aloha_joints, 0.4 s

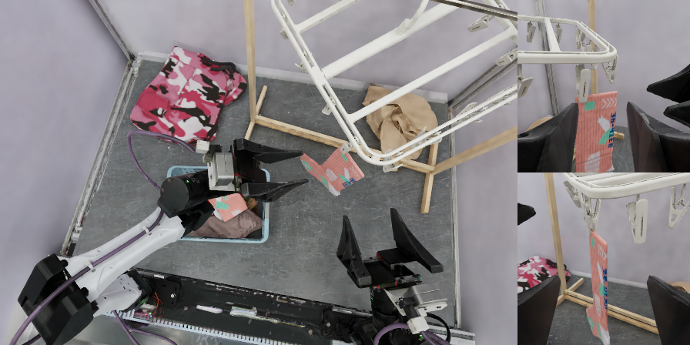R joints 33 27 23 29 14 -7, 242 -194 348, 86 29 41, 32 -95 1, 86. L joints -36 89 58 65 33 -18, 305 -42 394, 25 -85 47, -96 -29 -1, 45. Camera 149 0 858, 28 5 -96, 17 -99 0
[-0.629, 1.560, 1.005, 1.137, 0.568, -0.320, 0.52, 0.576, 0.469, 0.393, 0.513, 0.245, -0.116, 0.99]

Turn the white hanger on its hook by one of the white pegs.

[-0.629, 1.560, 1.005, 1.131, 0.565, -0.320, 0.53, 0.584, 0.467, 0.421, 0.498, 0.264, -0.128, 1.00]
